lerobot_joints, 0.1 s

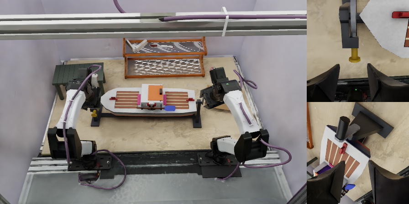R joints 11 50 57 -64 6 80, 212 -247 199, 55 -1 -84, -79 -33 -51, 45. L joints -4 56 57 -61 -1 -2, 211 293 174, 50 -2 -87, -5 -100 -1, 49. Camera -638 29 1172, 66 -2 -75, -4 -100 0
{"right_j1.pos": 11.0, "right_j2.pos": 50.3, "right_j3.pos": 57.1, "right_j4.pos": -63.9, "right_j5.pos": 6.1, "right_j6.pos": 80.2, "right_grip.pos": 51, "left_j1.pos": -4.2, "left_j2.pos": 55.9, "left_j3.pos": 57.4, "left_j4.pos": -61.1, "left_j5.pos": -1.0, "left_j6.pos": -1.5, "left_grip.pos": 56}

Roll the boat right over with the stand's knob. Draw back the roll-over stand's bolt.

{"right_j1.pos": -4.9, "right_j2.pos": 55.6, "right_j3.pos": 61.2, "right_j4.pos": -65.2, "right_j5.pos": -10.9, "right_j6.pos": 74.1, "right_grip.pos": 51, "left_j1.pos": -4.1, "left_j2.pos": 55.9, "left_j3.pos": 57.4, "left_j4.pos": -61.1, "left_j5.pos": -1.0, "left_j6.pos": -1.5, "left_grip.pos": 57}
